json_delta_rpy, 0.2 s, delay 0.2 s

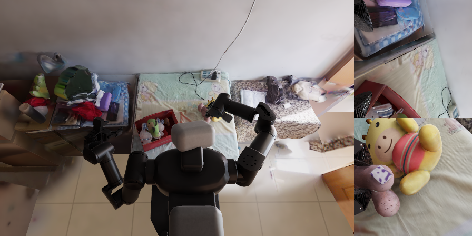R 528 -172 82, 38 5 -92, -78 56 -29, 32. L 374 448 222, 75 -29 -59, -38 -92 -3, 92. Camera -187 48 1382, 46 1 -89, 0 -100 -1

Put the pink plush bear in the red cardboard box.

{"right": {"position": {"x": -0.2, "y": -0.1, "z": 0.1}, "grip": 0.00}}
